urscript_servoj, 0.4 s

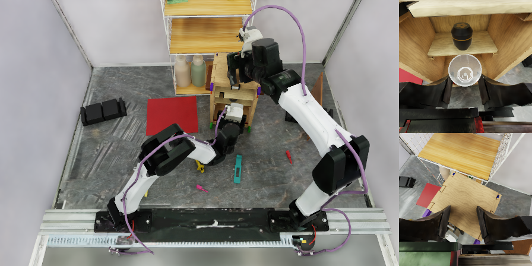R joints 24 94 92 -25 3 0, 440 -102 289, 82 34 -45, 39 -92 0, 70. L joints -57 132 70 52 -45 -5, 404 -94 61, 98 -19 -11, -19 -98 -1, 59. Camera -189 12 955, 50 2 -87, 0 -100 -3
servoj([0.4223, 1.6479, 1.6045, -0.4444, 0.0519, 0.0016]) # right
rq_move(43) # right
servoj([-0.9906, 2.3009, 1.2247, 0.9097, -0.7839, -0.0924]) # left
rq_move(76) # left

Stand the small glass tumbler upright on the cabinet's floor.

servoj([0.4222, 1.6528, 1.5949, -0.4660, 0.0450, -0.0039]) # right
rq_move(40) # right
servoj([-0.9440, 2.3188, 1.2483, 0.9204, -0.7294, -0.0887]) # left
rq_move(199) # left
